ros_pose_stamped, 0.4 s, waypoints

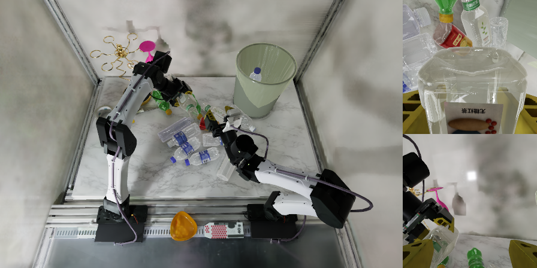R 306 -77 315, 94 31 16, 33 -94 -12, 62. L 435 49 223, 14 -60 -79, 39 -70 60, 45. Camera -166 -6 965, 50 -1 -87, -1 -100 1
right_pose: {position: {x: 0.3062, y: -0.0773, z: 0.3148}, orientation: {x: -0.645, y: -0.063, z: -0.743, w: 0.167}}
right_gripper: {position: 0.0621}
left_pose: {position: {x: 0.4354, y: 0.0488, z: 0.2231}, orientation: {x: 0.921, y: 0.214, z: 0.003, w: 0.325}}
left_gripper: {position: 0.0449}

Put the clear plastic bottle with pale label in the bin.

right_pose: {position: {x: 0.2967, y: -0.0665, z: 0.3127}, orientation: {x: -0.615, y: -0.070, z: -0.766, w: 0.171}}
right_gripper: {position: 0.0623}
left_pose: {position: {x: 0.4357, y: 0.0065, z: 0.2613}, orientation: {x: 0.879, y: 0.271, z: -0.035, w: 0.390}}
left_gripper: {position: 0.0332}
